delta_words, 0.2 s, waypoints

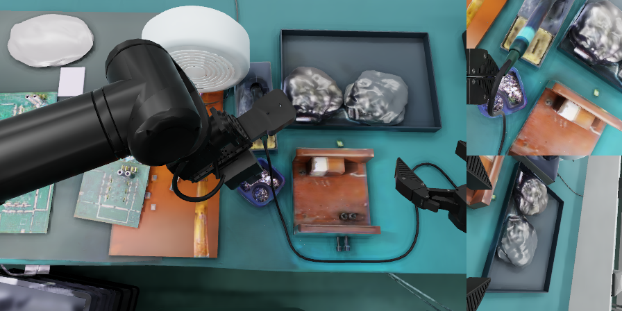R 333 633 199, -23 60 77, 96 1 27, 108. L 36 682 177, 22 97 13, 50 0 -87, 1. Camera 753, 1 96 28, 100 -1 0

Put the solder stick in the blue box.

L right 1 down 4 tipaway 0 close 1
